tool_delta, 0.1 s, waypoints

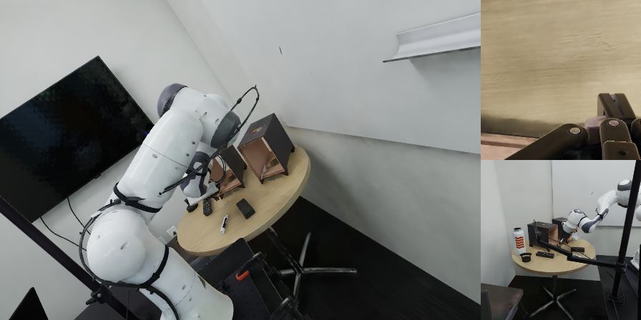R -463 512 1106, -4 90 43, -100 0 -9, 4. Camera 579, -22 34 92, 84 54 0

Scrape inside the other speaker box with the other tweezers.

R487500441501500502496
